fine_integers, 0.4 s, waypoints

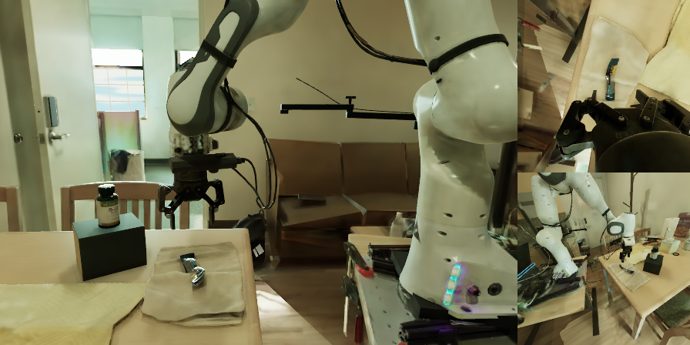R 513 -95 138, -3 4 -100, 82 57 -1, 87. Camera 249 616 434, 15 -96 -22, -99 -16 2
51272,-9488,13820,-14421,-27407,-250,8748

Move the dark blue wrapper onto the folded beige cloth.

51255,-9657,13849,-14485,-27388,-209,8756
